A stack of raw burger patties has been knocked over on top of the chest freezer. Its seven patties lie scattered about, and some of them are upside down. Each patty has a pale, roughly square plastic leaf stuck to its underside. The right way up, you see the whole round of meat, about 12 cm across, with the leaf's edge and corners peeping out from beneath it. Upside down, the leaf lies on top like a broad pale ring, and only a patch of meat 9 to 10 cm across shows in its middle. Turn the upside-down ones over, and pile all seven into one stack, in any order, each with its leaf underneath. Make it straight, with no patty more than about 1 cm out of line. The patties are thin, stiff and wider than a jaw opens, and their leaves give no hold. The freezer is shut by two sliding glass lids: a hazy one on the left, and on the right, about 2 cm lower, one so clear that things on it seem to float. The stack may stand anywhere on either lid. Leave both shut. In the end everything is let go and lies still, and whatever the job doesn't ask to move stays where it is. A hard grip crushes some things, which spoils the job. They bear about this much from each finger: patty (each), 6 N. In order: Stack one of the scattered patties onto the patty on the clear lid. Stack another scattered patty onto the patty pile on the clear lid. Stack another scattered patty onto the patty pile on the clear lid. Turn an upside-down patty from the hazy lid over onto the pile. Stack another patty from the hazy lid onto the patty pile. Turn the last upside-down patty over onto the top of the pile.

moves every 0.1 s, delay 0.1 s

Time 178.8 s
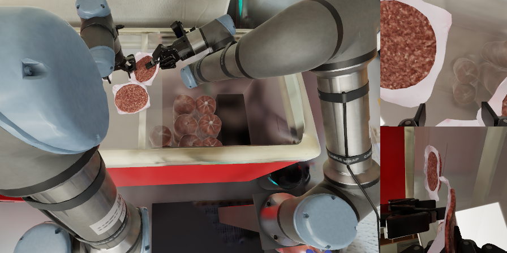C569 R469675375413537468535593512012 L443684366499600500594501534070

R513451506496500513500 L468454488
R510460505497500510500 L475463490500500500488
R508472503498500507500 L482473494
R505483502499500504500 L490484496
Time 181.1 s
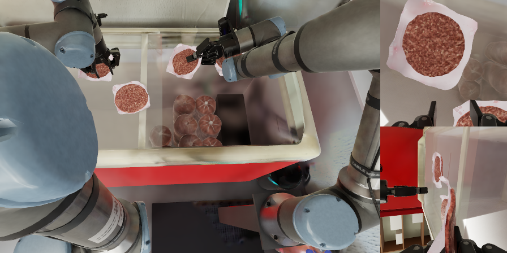C569 R512668376408532478531595508012 L435673363499600500594501534045

R593511455500507497500
R588511447500507498500
R577509444500506499500
R568508444500505500500
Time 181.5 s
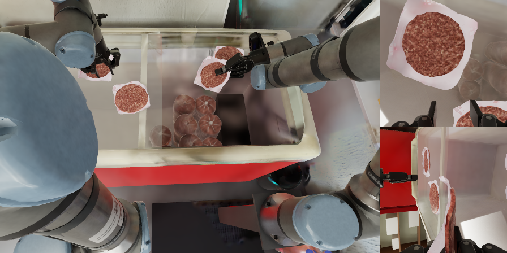C569 R536670364407534484534594506012 L435673363499600500594501534045

R553506452499504500500
R535504465
R520503478
R510502487
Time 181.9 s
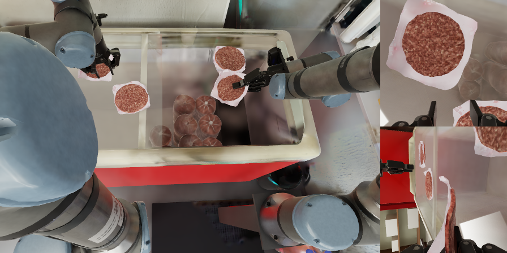C569 R547671354407534487534594505012 L435673363499600500594501534045

R505501493
R502501496
R501501498
hold
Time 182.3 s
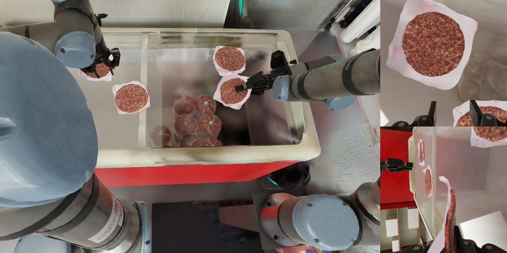C569 R549672352407534487534594504012 L435673363499600499594501534045

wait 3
R500503500 L494498501
R500506500 L489496502
R500509500 L483494503
R500511500 L479492504
